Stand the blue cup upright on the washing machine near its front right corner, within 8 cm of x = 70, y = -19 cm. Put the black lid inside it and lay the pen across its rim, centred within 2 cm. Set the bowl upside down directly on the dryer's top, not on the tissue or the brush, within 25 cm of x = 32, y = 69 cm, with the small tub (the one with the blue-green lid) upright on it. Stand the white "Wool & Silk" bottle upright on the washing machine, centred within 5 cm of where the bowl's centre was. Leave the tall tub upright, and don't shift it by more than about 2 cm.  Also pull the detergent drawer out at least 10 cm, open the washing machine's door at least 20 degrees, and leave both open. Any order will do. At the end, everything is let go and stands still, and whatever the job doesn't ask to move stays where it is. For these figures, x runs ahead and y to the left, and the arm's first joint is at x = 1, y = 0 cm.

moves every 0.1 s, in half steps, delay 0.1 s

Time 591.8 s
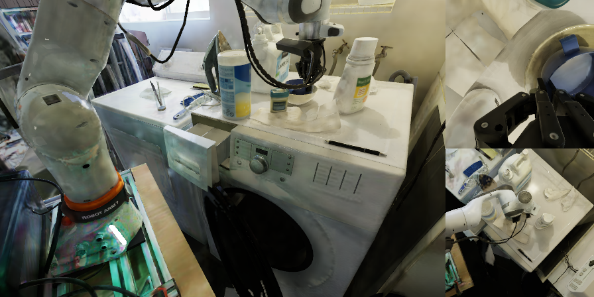C534 R575573441507600502464500593004e469484381

R498504498
R498504498
R498486498
R498470498
R498440498
R498410498
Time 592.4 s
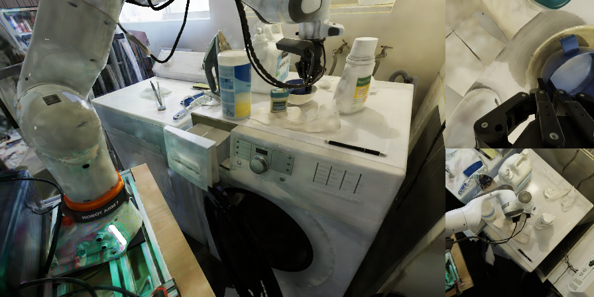C534 R575572441506600502464500593004e468483380

R501392496
R503386492
R500404468500502498497
R497424443
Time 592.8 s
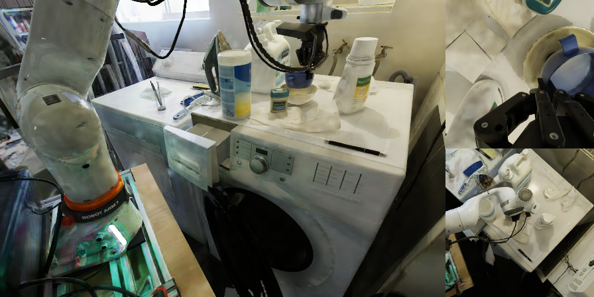C534 R574559440505600503464500593004e467480378

R493448402500502500497
R487466369500502502497
R486484345
R487494337500502502497
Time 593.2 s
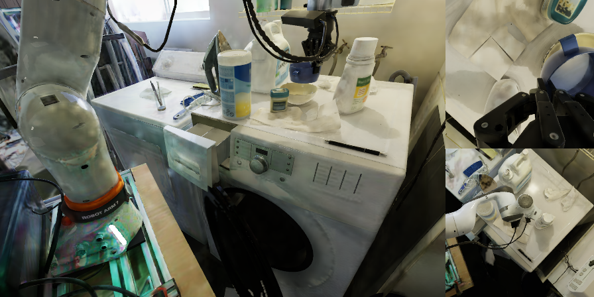C534 R575554424503600502465500594004e464475372

R498504344
R509510356
R525516372503502496497
R537520384503502494497
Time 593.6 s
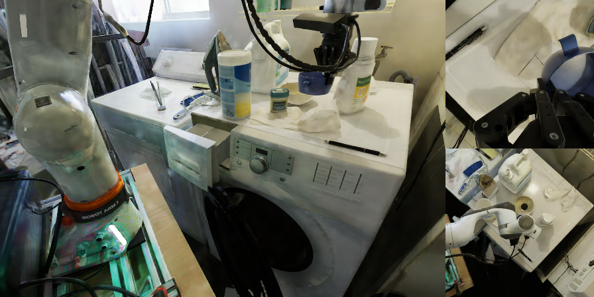C534 R576557400501600501465500594004e462471365

R553522402503504492497
R565524416505504493497
R577524433505504493497
R588528443503504492497
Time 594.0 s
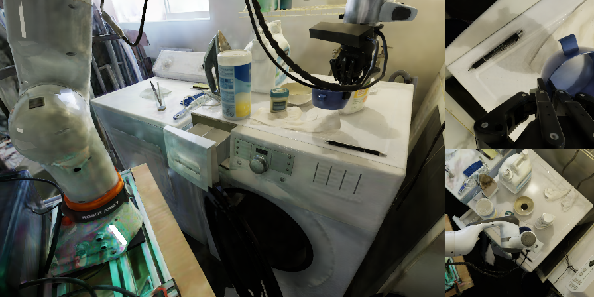C534 R581561384501600501467499594003e465472361

R598526456501504490497
R601526465501504490497
R600524475501504490497
R598524478501504490497
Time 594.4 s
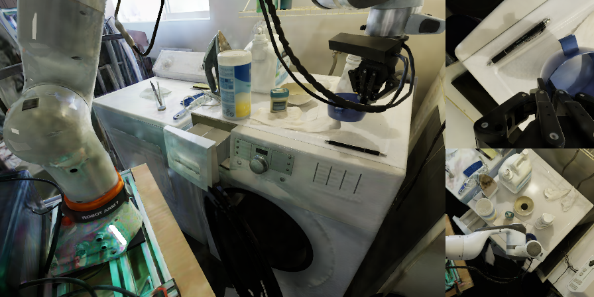C534 R591566376502600501468499595003e472477361

R591526486501504490497
R584528491501504490497
R567530497503504492497
R554530503503502492497
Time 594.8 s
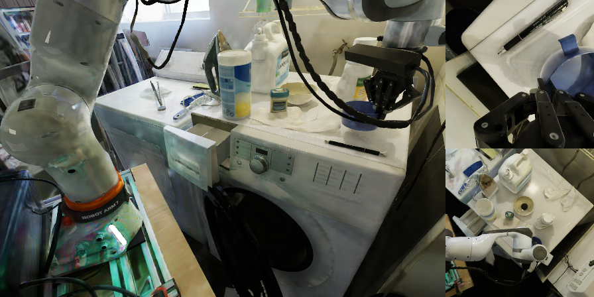C534 R599572373503600501470500595003e479483361

R542528505503502492497
R535522509503502492497
R531516508503502492497
R529510510503502492497
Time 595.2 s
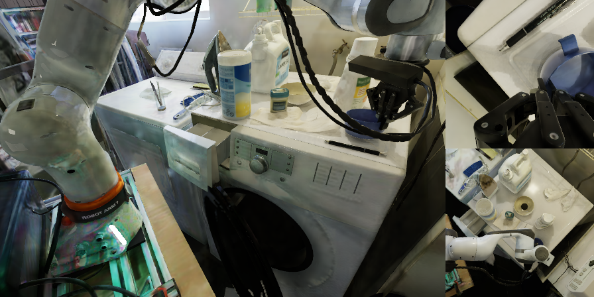C534 R601577372503600501470500595003e481486361

R527504510503502492497
R525504509503502492497
R525504509503502492523
R525504509503502492523
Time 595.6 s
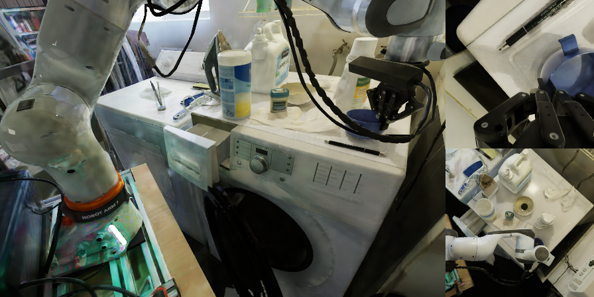C534 R601577372503600501470500595005e482487361

R525504509503502492522
R523502509503502492513
R519498507503502494505
R514494504
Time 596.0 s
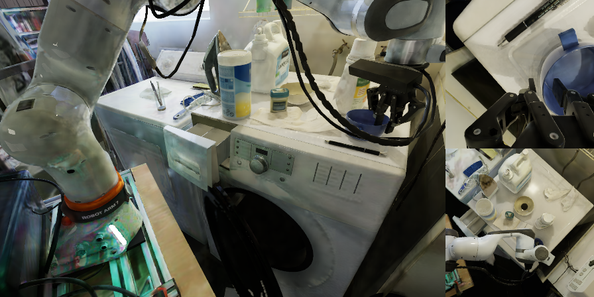C534 R603578373506600502470500595027e482487361

R508494501
R504496501
hold
hold
